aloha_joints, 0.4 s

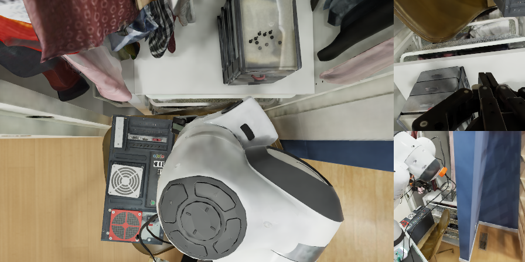R joints -59 46 96 -141 -77 121 75, 427 261 179, 31 -4 -95, -20 97 -10, 5. Camera 372 317 731, 5 -7 -100, 37 -93 8
[-1.027, 0.798, 1.681, -2.468, -1.352, 2.105, 1.304, 0.06]

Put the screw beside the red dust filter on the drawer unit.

[-1.043, 0.810, 1.640, -2.332, -1.348, 2.091, 1.173, 0.00]
